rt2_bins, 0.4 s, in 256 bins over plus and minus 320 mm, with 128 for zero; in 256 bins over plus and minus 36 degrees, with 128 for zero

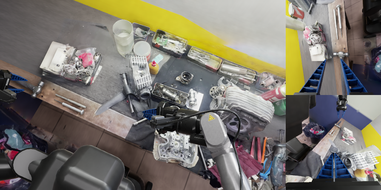R 333 -71 178, -11 85 -51, 84 35 40, 4. L 240 476 136, 43 -34 -84, -87 9 -48, 45. Camera 182 -132 1004, 26 11 -96, 41 -91 0

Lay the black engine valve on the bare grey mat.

0 118 145 141 182 122 148 255 128 128 128 128 128 128 139
